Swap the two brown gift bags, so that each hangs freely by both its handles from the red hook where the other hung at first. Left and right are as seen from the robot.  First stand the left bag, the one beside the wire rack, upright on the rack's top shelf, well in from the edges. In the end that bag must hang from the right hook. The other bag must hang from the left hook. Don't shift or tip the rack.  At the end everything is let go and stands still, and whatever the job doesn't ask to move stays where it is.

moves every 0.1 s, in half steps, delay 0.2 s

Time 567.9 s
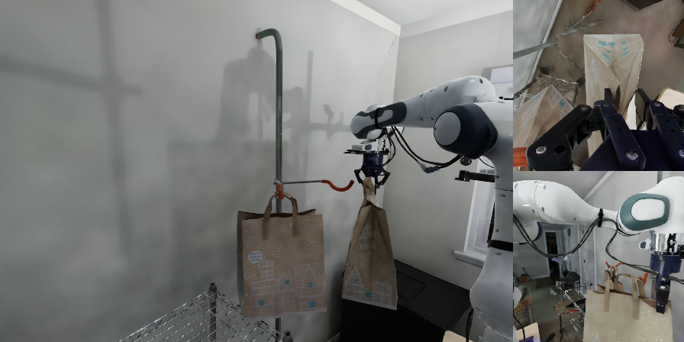C510 R618568506500600497591499459032e623500387

R511498532500498502490
R512498528
R510498526
R510500526
R512500526499500504490
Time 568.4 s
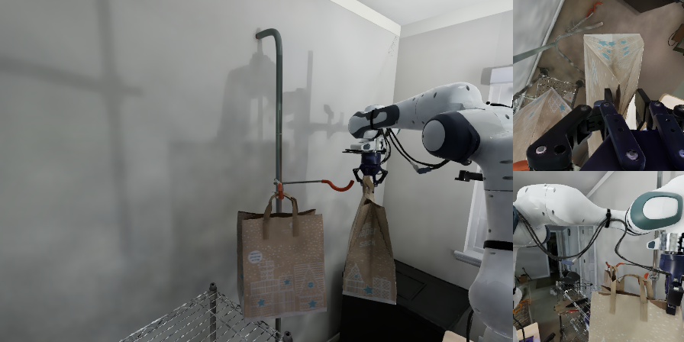C510 R619567511501600497592498460032e622502393

R511500520
R512500514
R509500509
R507500505
R508500503
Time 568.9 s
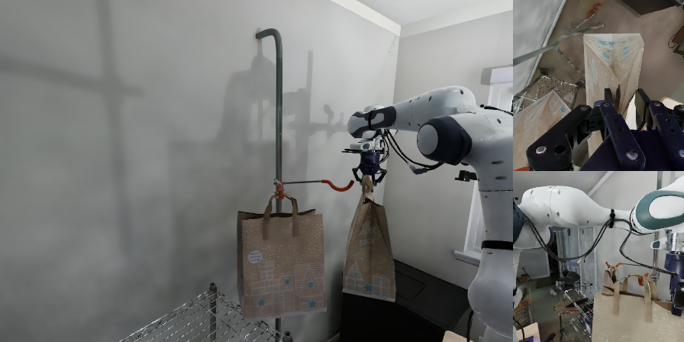C510 R619567514500600497592499461032e621504396

R508500503
R508500501
R506500501
hold
hold
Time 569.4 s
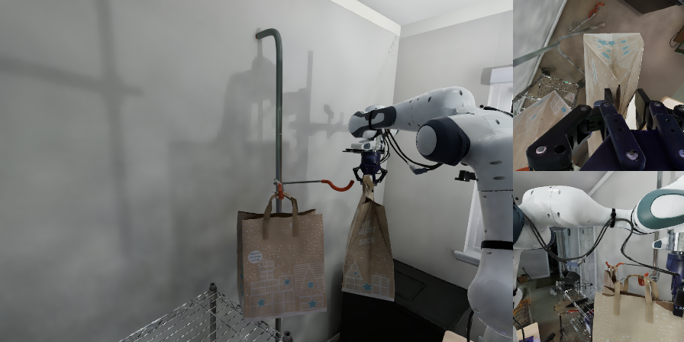C510 R620567515499600497592500461032e621505397

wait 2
R482502509496498499490
R464502521492496501490
R449504530491494503490
R441506541494490501490
R440506545496486499490
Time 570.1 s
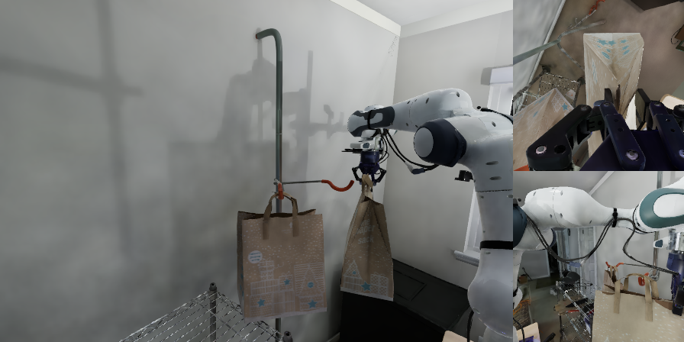C510 R617567515498600494592500462032e620507400

R442504545498482500490
R444502544500480500490
R444502544500480500490
R447502542500478500490e497556558
R447504542502478500490e498562561
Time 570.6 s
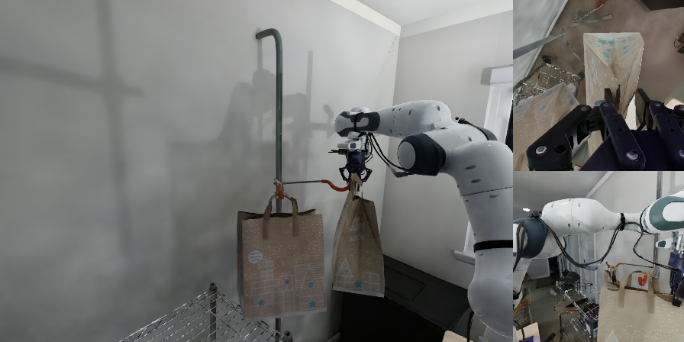C510 R605568522498600492596500473032e616515409

R453508543502476498490
R459512542503476494490
R461522538503476494490
R464530535503478494490
R479526527503484492490
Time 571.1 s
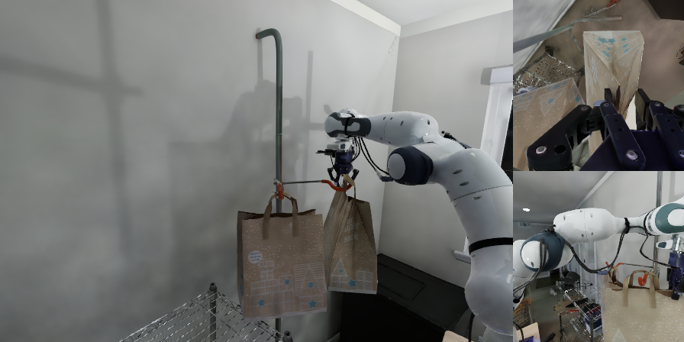C510 R594570526497599490599502487032e615523417

R490526523505488493490e501522516
R497524518505490493490e507506505
R497520516505492495490
R501516516507496497490
R501516518509498497490e511488494
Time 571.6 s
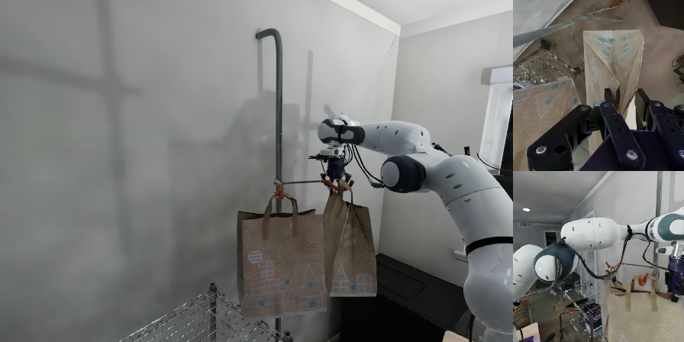C510 R589577529499599489600501497032e614530422

R501518518509498497490
R500520514509500497490
R500522512507500495490
R499522508507500495490
R497514506507500495490
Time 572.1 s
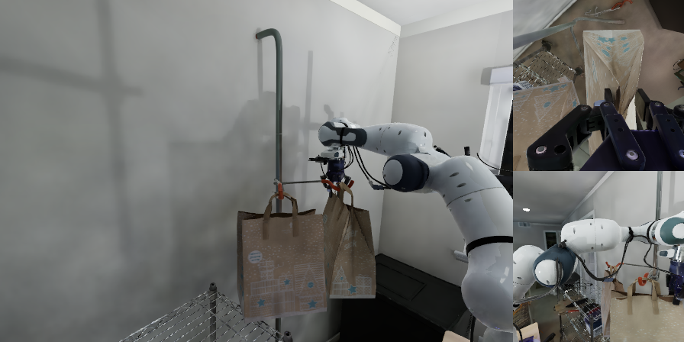C510 R589579530498599490600502498032e615531423

R499508506507500495490
R501502504507502495490
R501500504507502495490
R501500504507502495490
R501500504507502495490
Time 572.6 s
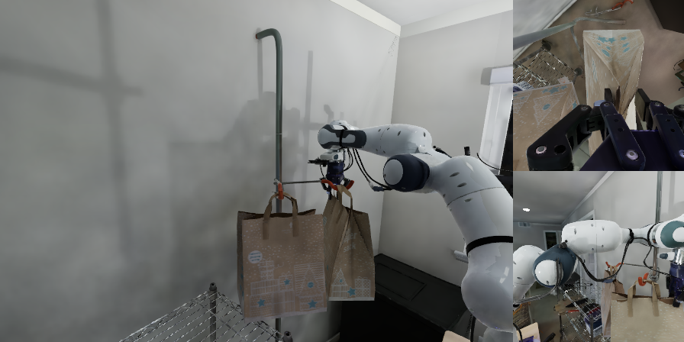C510 R588582530498599489600502498032e615530422

R502502500505502495490
R501508494
R502512490
R502516490e511494498
R501514494e510498500
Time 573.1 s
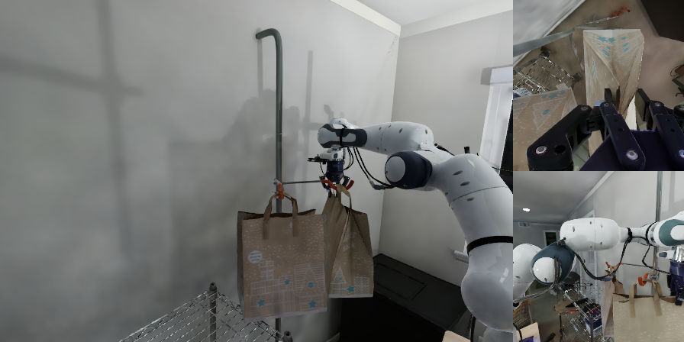C510 R588580532500600494600500498032e615528421

R500508498
R502504500
R502502502
hold
hold
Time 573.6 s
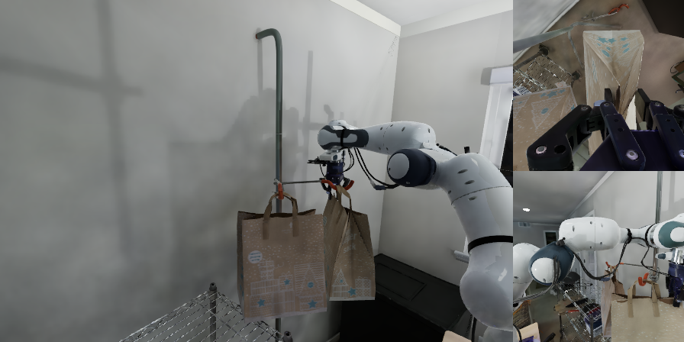C510 R588582531500600492600500498032e616528421

hold
R501500504500500500540
R501500504500500500540
R501500504500500500540
R500500502500500500540
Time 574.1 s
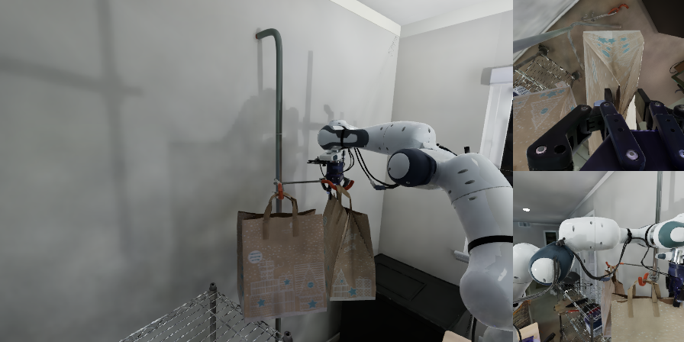C510 R589582531500600492600499498039e616528421

R498500502500500500540
R498500502500500500532
R498500502500500500523
R498500502500500500514
R498500502500500500506
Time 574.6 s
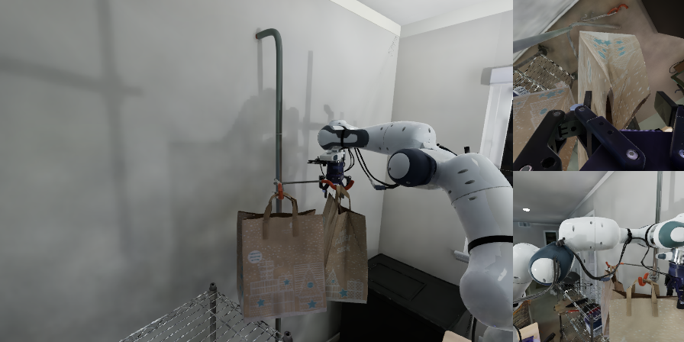C510 R589582531501600493600499498078e616528421

hold
hold
hold
hold
hold
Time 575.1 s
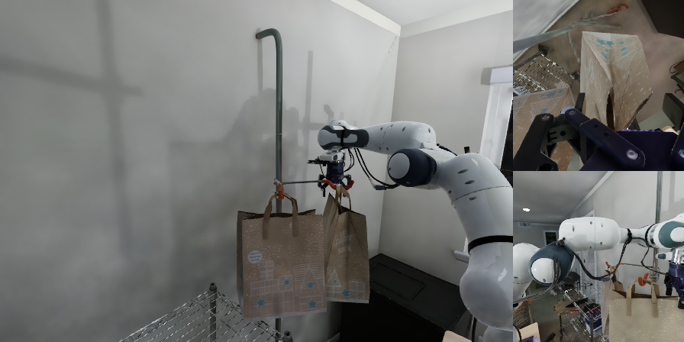C510 R589582531500600493600499498088e616528421

hold
hold
R500480502504500501500
R500460502508500499500
R499434504514500500500
R500414502518500499500
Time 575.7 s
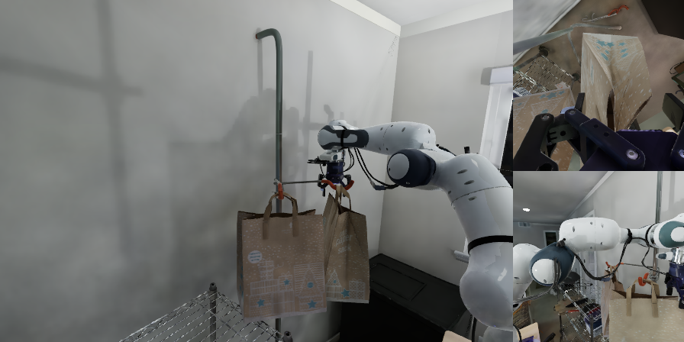C510 R589581532500600493600500497088e616528421

R500412500518500499500
R501420496516500499500
R503448492511500498500e516468476
R503476492e515478484
R503496492
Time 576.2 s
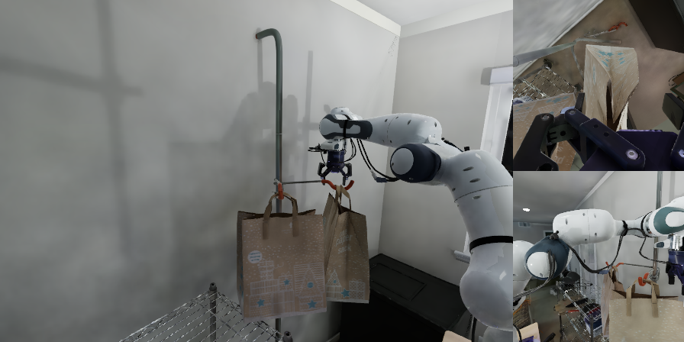C510 R588567533500600504600500498088e617524418

R507504493
R506506491
R504508490
R503506492
R503502492
